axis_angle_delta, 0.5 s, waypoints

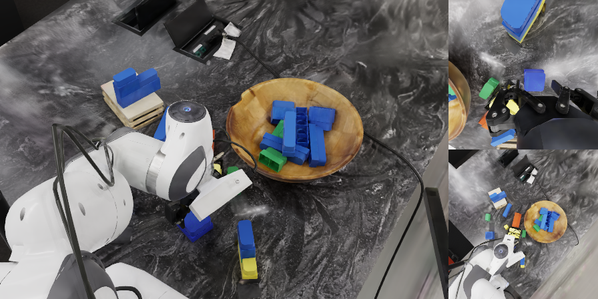R 296 83 61, 0 -2 -100, -91 42 -1, 83. Camera -258 -250 1070, 58 27 -77, 43 -90 0

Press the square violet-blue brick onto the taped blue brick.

position: -0.3 0.2 0.0; rotation: 0.77 0.43 -0.47 0.6; gripper: 8.4
